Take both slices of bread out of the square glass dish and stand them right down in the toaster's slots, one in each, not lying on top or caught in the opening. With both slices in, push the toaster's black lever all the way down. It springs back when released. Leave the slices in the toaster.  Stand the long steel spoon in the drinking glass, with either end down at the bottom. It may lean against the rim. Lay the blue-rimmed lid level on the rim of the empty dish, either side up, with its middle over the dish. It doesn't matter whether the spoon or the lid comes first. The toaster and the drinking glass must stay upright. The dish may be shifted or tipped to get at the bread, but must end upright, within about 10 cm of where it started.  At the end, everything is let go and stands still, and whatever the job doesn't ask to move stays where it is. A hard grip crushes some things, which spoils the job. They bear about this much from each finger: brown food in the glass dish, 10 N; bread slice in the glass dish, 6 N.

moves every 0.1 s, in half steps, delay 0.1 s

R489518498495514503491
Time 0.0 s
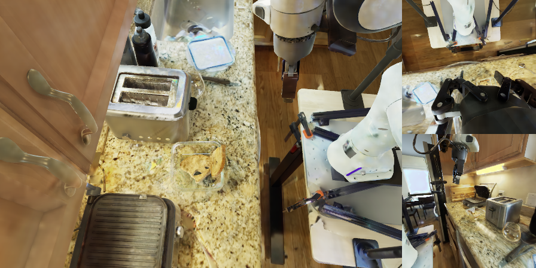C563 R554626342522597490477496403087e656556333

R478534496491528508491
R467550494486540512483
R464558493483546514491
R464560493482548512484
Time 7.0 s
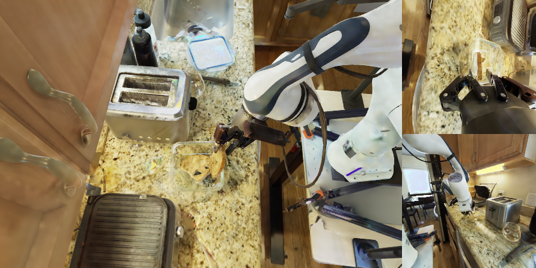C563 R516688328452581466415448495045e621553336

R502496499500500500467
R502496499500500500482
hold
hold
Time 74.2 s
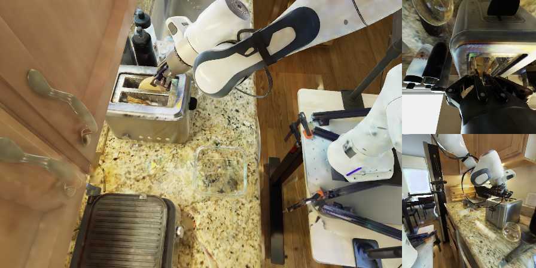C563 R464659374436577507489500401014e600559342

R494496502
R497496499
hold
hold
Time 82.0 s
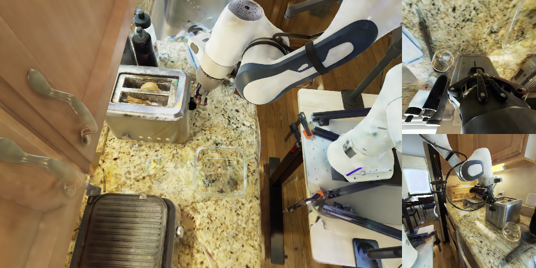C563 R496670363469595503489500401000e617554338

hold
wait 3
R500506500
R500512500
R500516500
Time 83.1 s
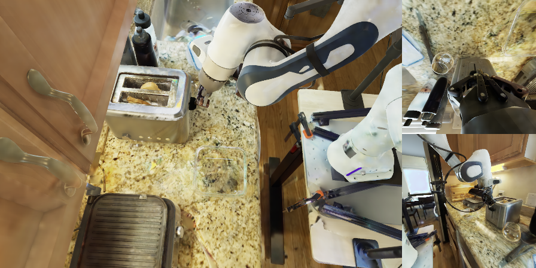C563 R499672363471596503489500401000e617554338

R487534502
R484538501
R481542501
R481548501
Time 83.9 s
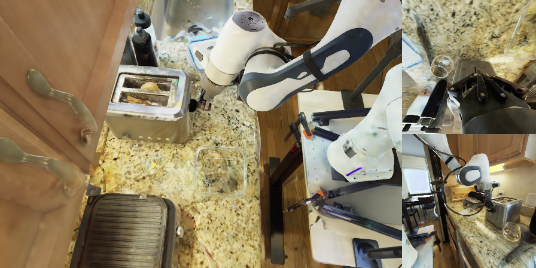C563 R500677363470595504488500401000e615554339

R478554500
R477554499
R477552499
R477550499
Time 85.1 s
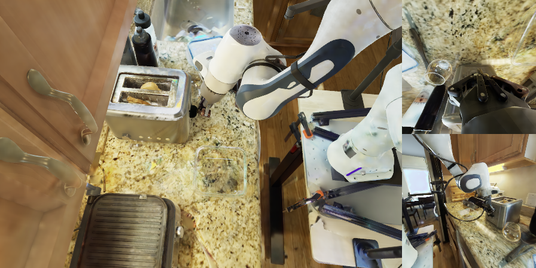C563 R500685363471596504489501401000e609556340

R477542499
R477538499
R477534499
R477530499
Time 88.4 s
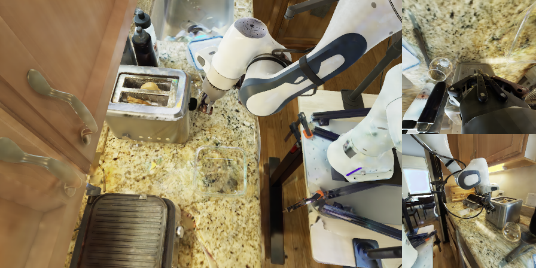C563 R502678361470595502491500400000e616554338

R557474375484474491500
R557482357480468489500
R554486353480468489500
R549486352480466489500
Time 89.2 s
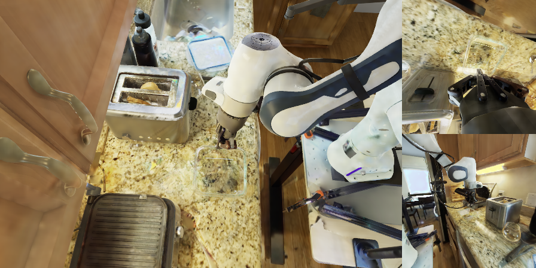C563 R516675321485596478523481404000e627553335

R498502341473456485500
R485508338471454483500
R477518336472454480500
R474526336474454479500
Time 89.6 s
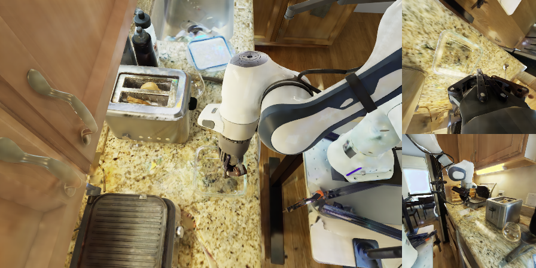C563 R519674298499593464541468415000e621554333

R473530337475456481500
R475534340476460483500
R479534347477466484500
R483538356479472488500
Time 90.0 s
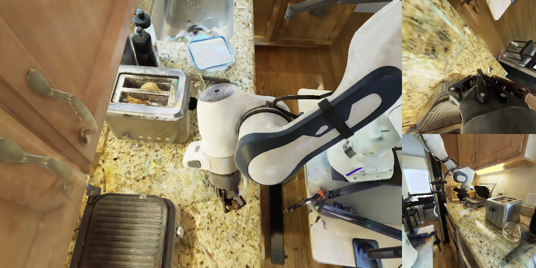C563 R519677276515589456555456429000e608557329

R486538364483478490500
R491540370486482490500
R494540371487484492500
R495540372487486492500
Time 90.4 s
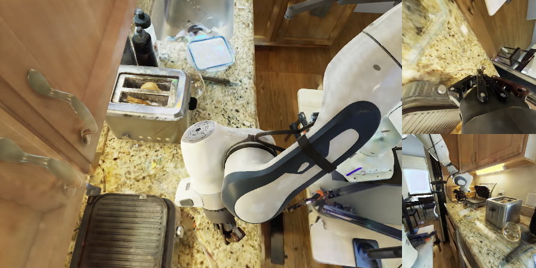C563 R519683258523586453560450437000e598561324

R495542372488488494500
R492544372488488494500
R491546370488490494500
R488536401489494495500
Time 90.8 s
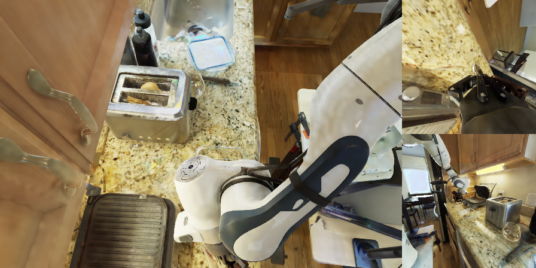C563 R521687242529583452563446444000e591566320

R485526435492498496500
R482514464495502496500
R482506481495504496500
R486500483496504498500
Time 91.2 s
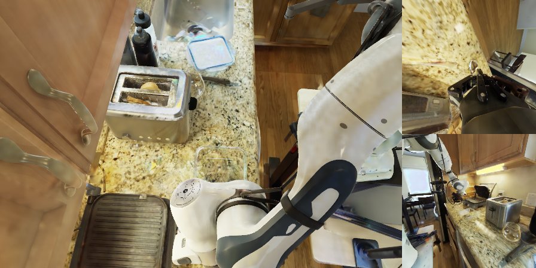C563 R521690236530582452564445446000e586569317

R487502485496504498500
R491504487
R493506490
R495506493
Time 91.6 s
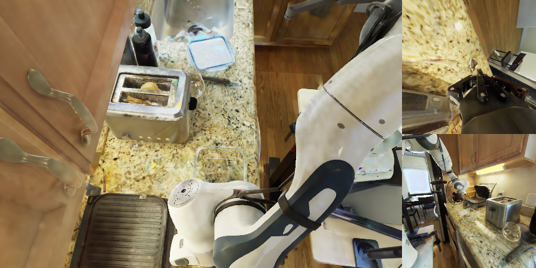C563 R520690234530581450563444446000e586570316

R499504496
hold
R502496499
R503494501
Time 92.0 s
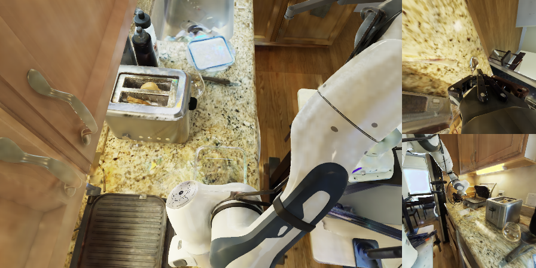C563 R519691234530581450563443446000e584571316

R501496502
R502496503
R502498503
R502498503
R504498502
R504498502
R504498502
R502498503
R502498503
R502498503
R502498503
R502498503
R512514492
R521532481502502499500
R528548471
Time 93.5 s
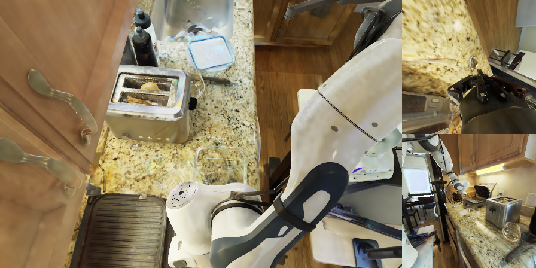C563 R520691233530581450562443446000e584571316

R532560461501504497500
R526564463
R518566466
R509560474
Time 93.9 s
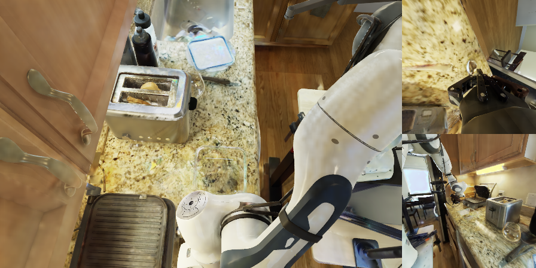C563 R525697229531581450561443445000e583572314

R504554478
R500546483
R497538485
R494534487
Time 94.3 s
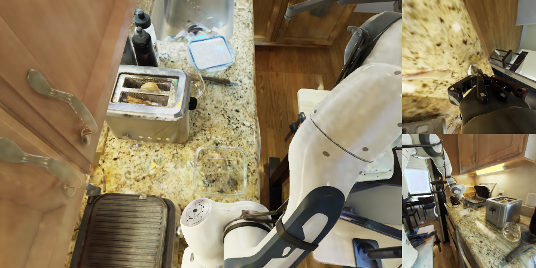C563 R526702228531581450560443444000e581575313

R494532487
R493528486
R493524486
R493520486
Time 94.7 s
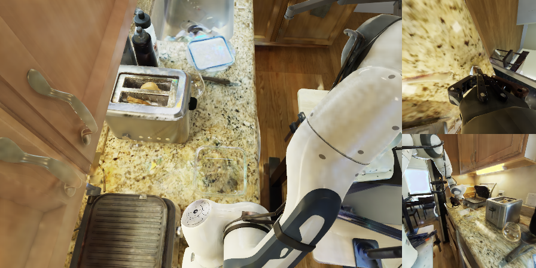C563 R526704228531581450559443443000e581575313

R493518486
R493518486
R493518486
R493516490
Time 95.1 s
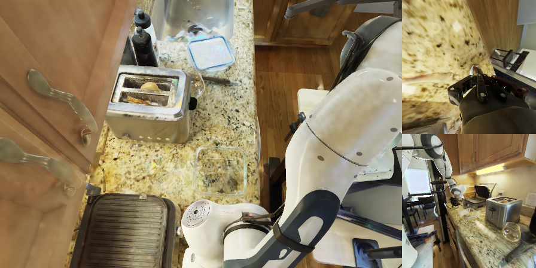C563 R526705227530581450560443444000e580576312

R494510495
R494504499
R498502504
R502502506
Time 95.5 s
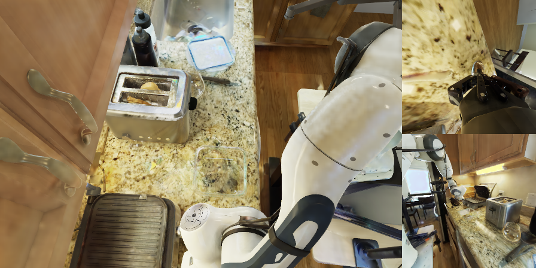C563 R525706226530580449561442445000e579578311

R502502506
R502502506
R502502506
R502502506
R502502518
R502502530
R502502549506500501500
R502502567508500502500
R505502581512500504500
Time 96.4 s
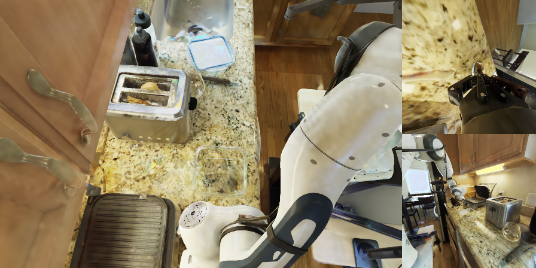C563 R523706227530581449561443445000e579577312

R513502593513498505500
R519504601519498506500
R521504605523496509500
R524504605528496510500
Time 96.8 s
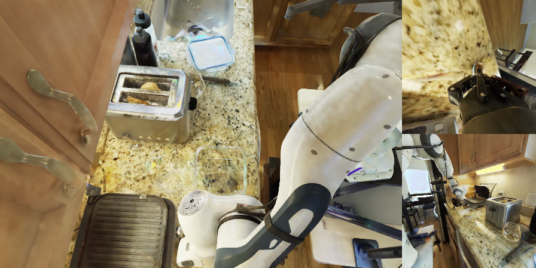C563 R522706236527583452562446442000e581575313

R523506603531498510500
R523506601532500512500
R524506598534500511500
R525504597534500511500
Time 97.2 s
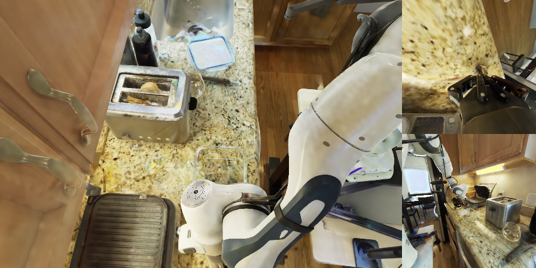C563 R521707248524590462566457438000e584572315

R525500592531502510500
R523500593532502512500
R523500596532502512500
R523502596532502512500
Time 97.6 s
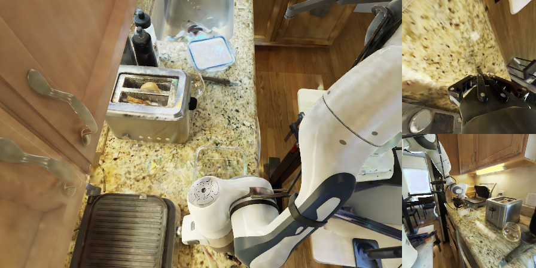C563 R521707258519595474568468434000e588569315

R523500596531502510500
R500500500500500500500
R500500500500500500500
R503502493
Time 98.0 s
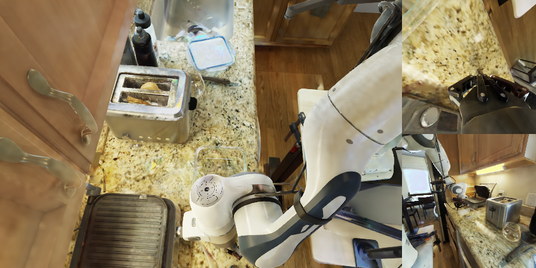C563 R520707259518595475569470434000e589568315

R503500498
R503500498
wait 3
R502482499
R502466499
R502452496501500502500
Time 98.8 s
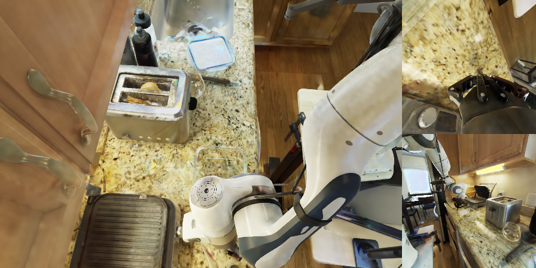C563 R520707258518595476569470434000e589568315

R504438495499498503500
R508436490492494510514
R513438484487490516512
R519448478481482522525
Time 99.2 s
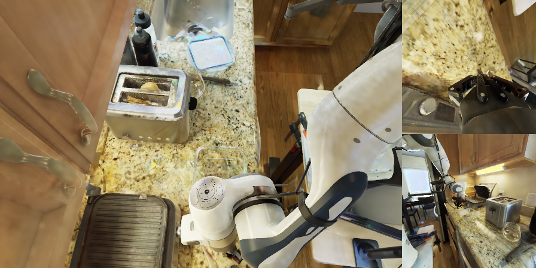C563 R518702255515595474572471437011e591567315

R523458474475480527514
R525464476472478529526
R524466479473476531515
R522466482474476533526
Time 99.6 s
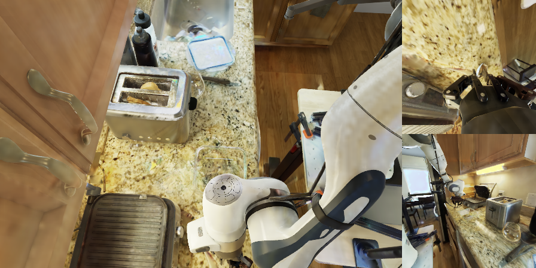C563 R520699248506593463582474449037e594565316

R521464481474476533515
R521464481472478534527
R519464482474478533515
R515468494483484524513
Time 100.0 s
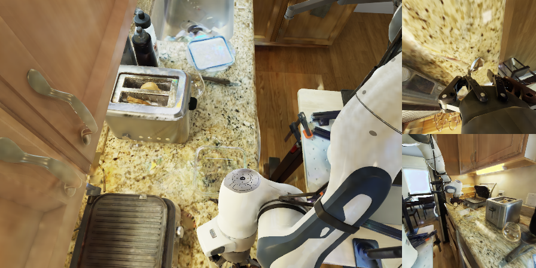C563 R521697242497586449591481463064e595564317

R512472506491490516500
R510474515497496509500
R509476516497500507500
R510476518
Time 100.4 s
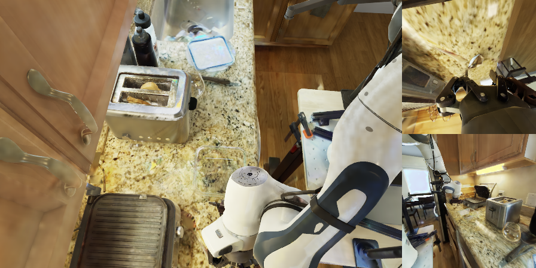C563 R521697240495584446593485467066e596564318

R511478516
R511480516
R509484513
R505490507
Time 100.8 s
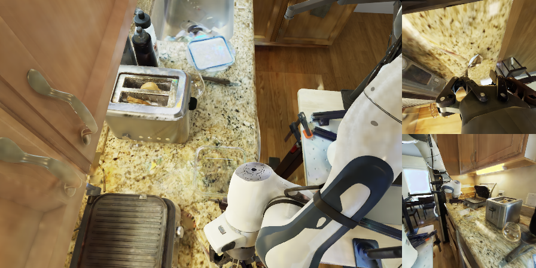C563 R522694242493584446593486467066e598562319

R503496501
hold
R497506495
R497506495
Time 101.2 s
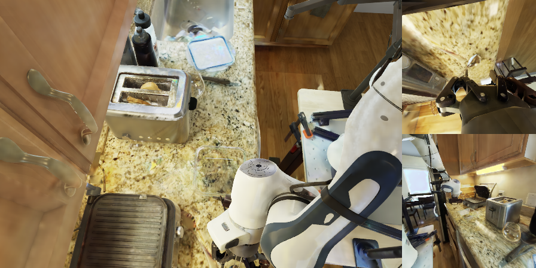C563 R523693243493584446593487467066e599561319

R495506496
R495506496
R495506496
R495506496
R495506496
R495506496
R495504496
R494502495
R494500495
R495498496
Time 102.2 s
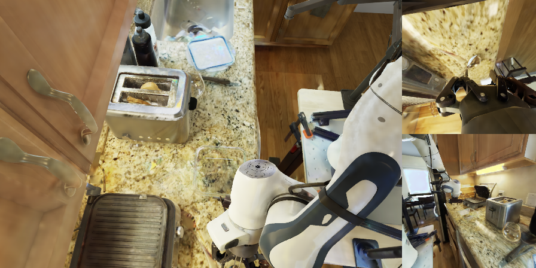C563 R523694243493584446593486467066e599562319

hold
hold
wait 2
R501512504499512498500
R499524506496526498500
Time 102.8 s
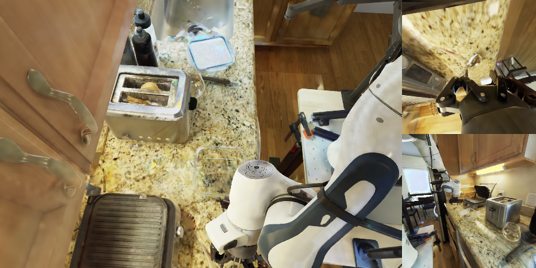C563 R522694242493583445593486466066e598562319

R499536506495534496500
R504544502498534497500
R504544495501526497500
R501540487501518497500
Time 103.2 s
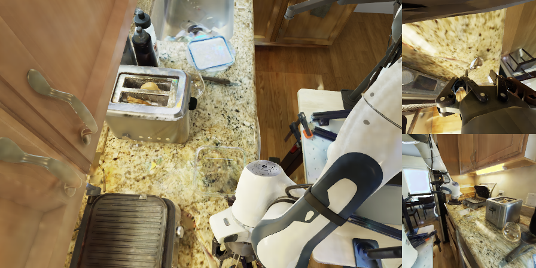C563 R522699243485582445585483451066e595564317

R495532482500510500500
R492530478
R492524481
R493520483
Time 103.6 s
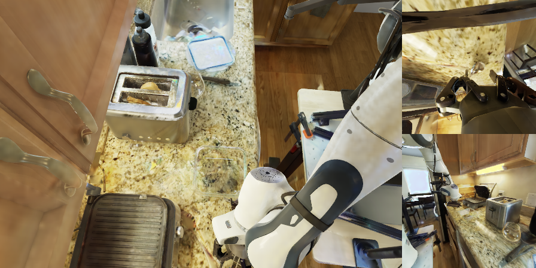C563 R521703241483582445583481448066e591566316

R497514485
R498512487
R500508490
R502504492
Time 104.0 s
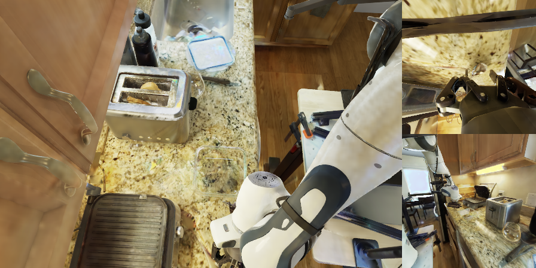C563 R521705240483581444583481448066e589568315

R503502493
R504500495
R504500495
R503500498
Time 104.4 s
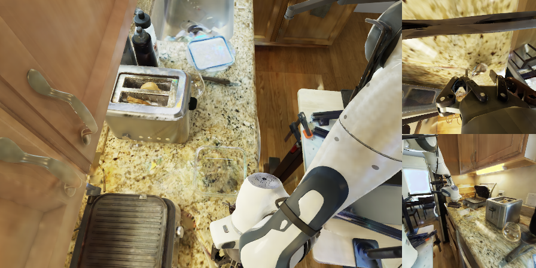C563 R520706240483582445583482448066e589569315

R502500496
hold
hold
hold
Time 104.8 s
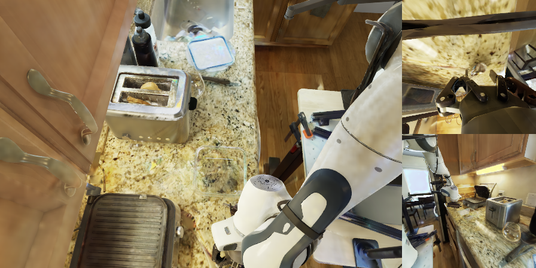C563 R521706239483582445583483447066e589569314

R498500501500500500460
R499500503500500500460
R499500503500500500460
R501500502500500500460
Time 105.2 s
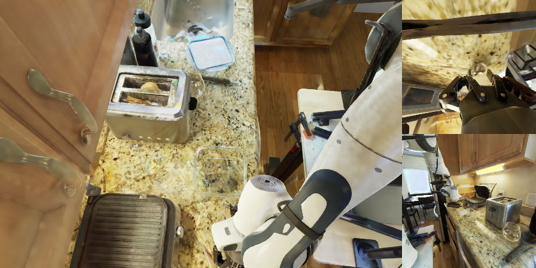C563 R521706239482582445583483447043e589569314

R501500502500500500460
R501500502500500500460
R501500502500500500460
hold
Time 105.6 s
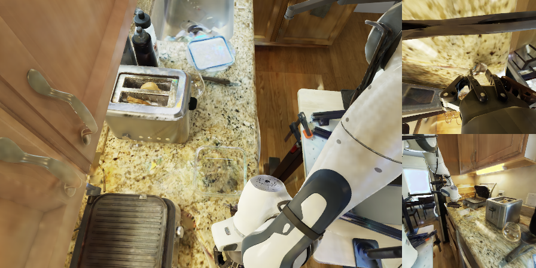C563 R521706239482582445583483447043e589568314

R499486503
R501472504
R504464527505498497490
R508458550508498494490
R513456576513498491490
R527460596517498486490
R537468606521496481490
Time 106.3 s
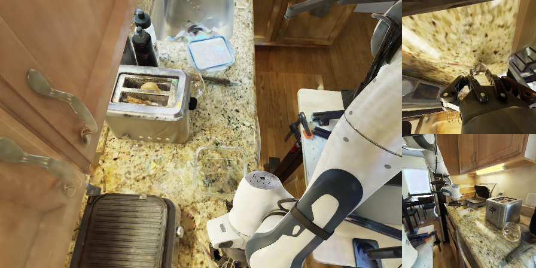C563 R518703245484585450584485448043e592566316

R543474611526496477490
R546482612529496478490
R547486611530496477490
R548496601530498477490
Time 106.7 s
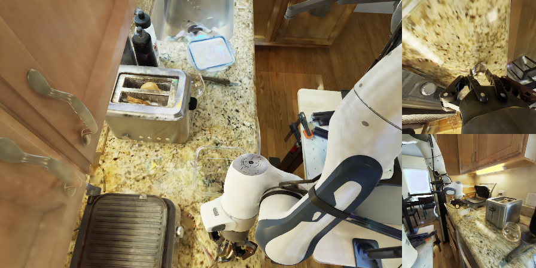C563 R519701258492591459584484449043e596563320

R546502592530498480490
R542510568523500484490
R538516549518500488490
R536518531512502489490
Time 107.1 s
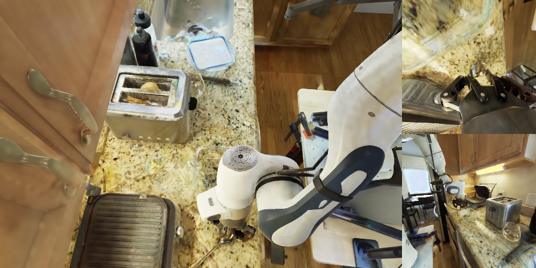C563 R521703269500595470584483449043e598562322

R532520522509502492490
R527516518507502493490
R523512516508502494490
R520510515508502494490
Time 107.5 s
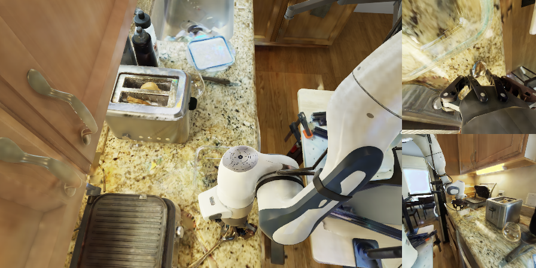C563 R523705270502596471584483449043e598562322

R520508515508502494490
R520506515507502495490
R519506514507502495490
R518506512507502495490
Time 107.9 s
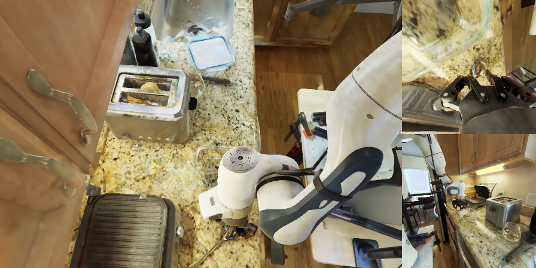C563 R523705271502596472584483448043e598562321

R514502510505502497490
R509498506
R504496502
R504494502
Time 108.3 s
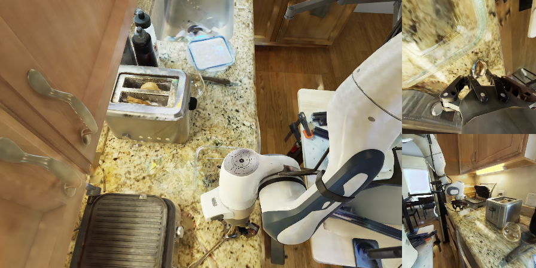C563 R525706272503597474583483447043e598562321

R504494502
R503494501
R501494502
R501494502
R501494502
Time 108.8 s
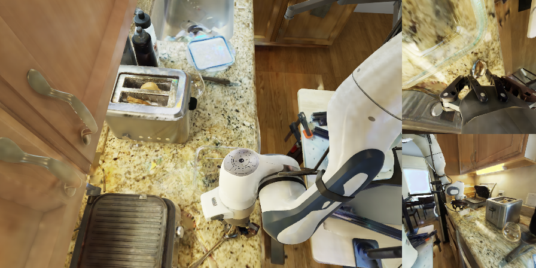C563 R525706272504597474583483447043e598562321

R500494500
R497494499
R497496499
hold
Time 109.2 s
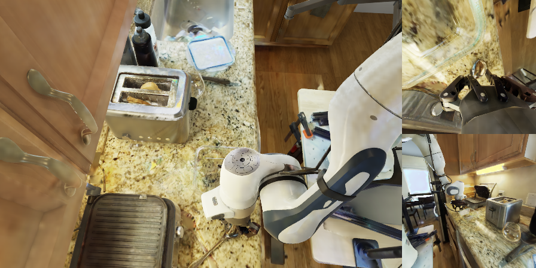C563 R525706272504597474583483447043e598561321

hold
R499500498500500500514
R499500498500500500513
R499500498500500500513
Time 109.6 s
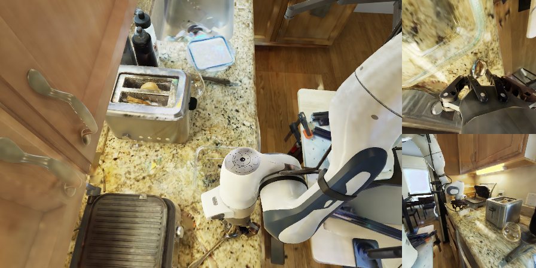C563 R525705272503597474583483447046e599561322

R499500498500500500510
hold
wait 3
R499484498
R499466498
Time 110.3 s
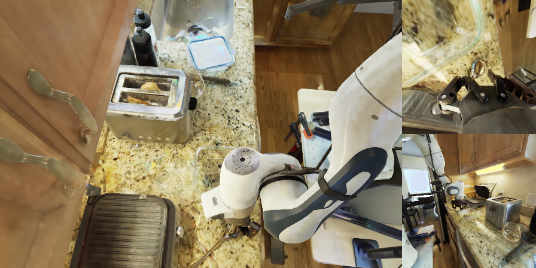C563 R525705272503597475583483447056e599561322

R487450492504506495500
R477442487512510492500
R457442476518518488500
R440446466525524483500
